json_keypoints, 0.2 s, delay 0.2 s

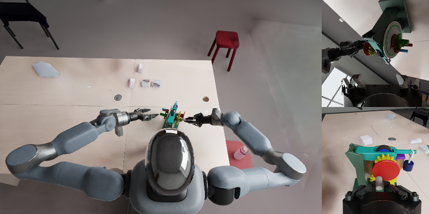R 448 -139 156, 23 81 -54, 96 -28 -1, 15. L 429 68 290, 46 -78 -42, 64 62 -45, 80. Camera -116 27 1247, 52 0 -85, 2 -100 1
{"right": {"points": [420.0, -236.0, 221.2, 431.2, -134.2, 156.3, 465.1, -144.2, 156.1]}, "left": {"points": [373.9, 161.8, 340.6, 460.9, 98.7, 267.6, 397.1, 37.0, 312.9]}}

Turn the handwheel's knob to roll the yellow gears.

{"right": {"points": [429.9, -240.3, 219.1, 449.5, -141.0, 153.9, 468.6, -146.8, 153.9]}, "left": {"points": [373.9, 161.8, 340.6, 460.8, 98.7, 267.5, 397.2, 37.0, 313.0]}}
